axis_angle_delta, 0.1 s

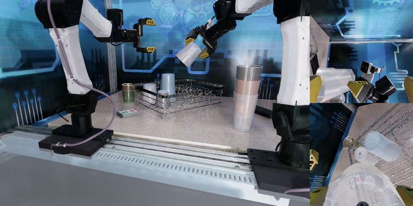R 388 -7 295, 38 75 -54, 39 -66 -64, 71. L 385 174 351, 67 -75 0, -1 -1 100, 92. Camera -508 -101 294, 92 28 -27, 29 -96 0

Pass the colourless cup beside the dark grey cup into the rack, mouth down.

right position: 0.1 0.8 -3.5; rotation: -0.95 -0.08 0.29 15.6; gripper: 3.0
left position: 0.1 0.0 -0.2; rotation: -0.52 0.76 0.39 0.6; gripper: 9.3
